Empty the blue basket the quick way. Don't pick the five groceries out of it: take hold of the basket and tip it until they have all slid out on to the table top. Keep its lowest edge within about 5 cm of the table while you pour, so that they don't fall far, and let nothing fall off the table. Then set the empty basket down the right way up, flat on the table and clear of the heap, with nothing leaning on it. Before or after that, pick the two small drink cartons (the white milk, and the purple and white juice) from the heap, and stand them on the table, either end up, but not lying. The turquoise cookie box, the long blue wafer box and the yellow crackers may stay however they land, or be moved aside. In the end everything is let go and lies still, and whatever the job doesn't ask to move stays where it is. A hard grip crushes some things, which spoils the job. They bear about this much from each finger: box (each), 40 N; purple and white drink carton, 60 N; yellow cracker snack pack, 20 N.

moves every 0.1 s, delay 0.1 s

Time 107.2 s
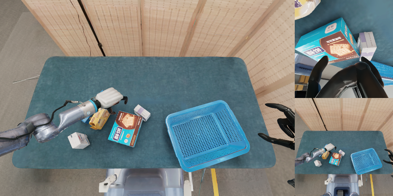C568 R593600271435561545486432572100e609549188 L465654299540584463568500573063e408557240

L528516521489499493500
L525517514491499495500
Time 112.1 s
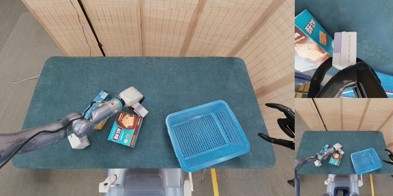C568 R593600271435561545486432572100e609549188 L484661303527592470571502570039e422563246

L496488509519503516490
L495491511520504516490
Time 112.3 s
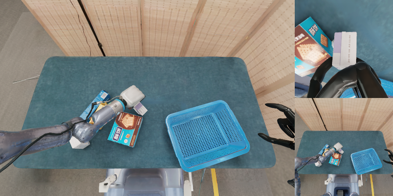C568 R593600271435561545486432572100e609549188 L483657305515597483573501569039e428558247

L495497511520504516490
L495501510520504517490
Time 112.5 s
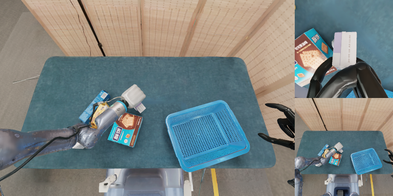C568 R593600271435561545486432572100e609549188 L481656308502600498575500566039e435557248

L495504510520504517490
L495506510520505517490
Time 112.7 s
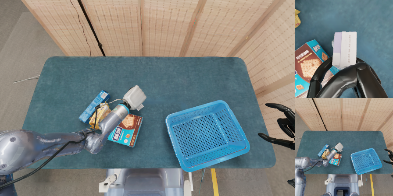C568 R593600271435561545486432572100e609549188 L480656311489599513577500564039e441560248

L494507511520505517490
L495508511519505517490
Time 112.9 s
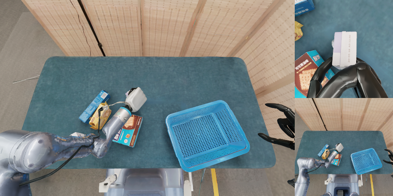C568 R593600271435561545486432572100e609549188 L479657313477593527579501561039e446566248

L496508510518504515490
L497509508516503513490
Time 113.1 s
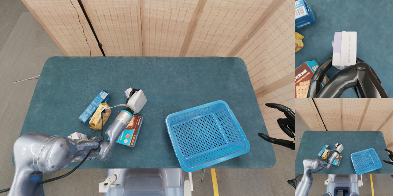C568 R593600271435561545486432572100e609549188 L478659315467585541581503558039e450573247

L496510505512503510490
L497510503509502508490
